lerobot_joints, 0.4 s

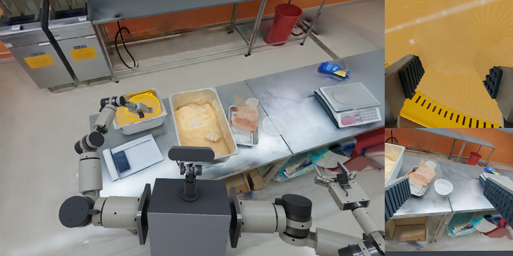R joints 158 27 136 119 117 -91 -151, 170 -523 442, 93 0 -36, 11 -96 26, 76. L joints -43 78 51 -26 24 -58 -4, 680 293 66, 43 -28 -86, -1 95 -32, 47. Camera -183 1 1189, 56 0 -83, 3 -100 2
{"right_j1.pos": 158.2, "right_j2.pos": 26.6, "right_j3.pos": 136.1, "right_j4.pos": 118.6, "right_j5.pos": 117.0, "right_j6.pos": -90.5, "right_j7.pos": -151.0, "right_grip.pos": 100, "left_j1.pos": -43.0, "left_j2.pos": 77.6, "left_j3.pos": 50.6, "left_j4.pos": -25.8, "left_j5.pos": 24.3, "left_j6.pos": -58.4, "left_j7.pos": -3.9, "left_grip.pos": 63}

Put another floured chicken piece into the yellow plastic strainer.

{"right_j1.pos": 158.2, "right_j2.pos": 26.6, "right_j3.pos": 136.1, "right_j4.pos": 118.6, "right_j5.pos": 117.0, "right_j6.pos": -90.5, "right_j7.pos": -151.0, "right_grip.pos": 100, "left_j1.pos": -46.5, "left_j2.pos": 75.2, "left_j3.pos": 49.1, "left_j4.pos": -31.1, "left_j5.pos": 27.1, "left_j6.pos": -58.2, "left_j7.pos": -5.3, "left_grip.pos": 100}
